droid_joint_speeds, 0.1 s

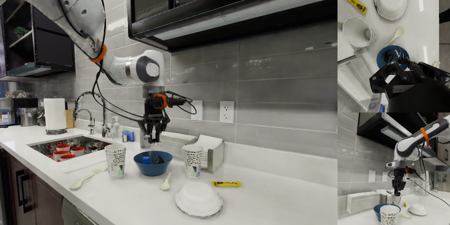R joints 10 18 2 -98 1 118 -67, 638 136 164, 2 3 -100, -98 19 -1, 32. Camera 186 -356 342, 74 67 -10, 67 -74 0

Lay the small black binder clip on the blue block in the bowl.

[0.10, 0.10, 0.07, 0.16, 0.02, -0.08, 0.18, 1.00]
